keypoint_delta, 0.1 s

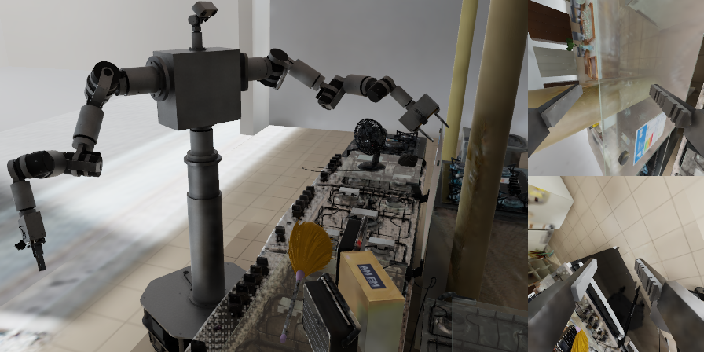R -640 704 1173, 27 89 -36, -54 46 71, 42. L 708 481 1833, 68 62 -40, -58 78 23, 75. Base. Head 34 46. Camera 870, 0 34 94, 100 0 0

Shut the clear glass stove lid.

R500500500498502503503498497 L508515494497503501502496499 B500500500 E500500
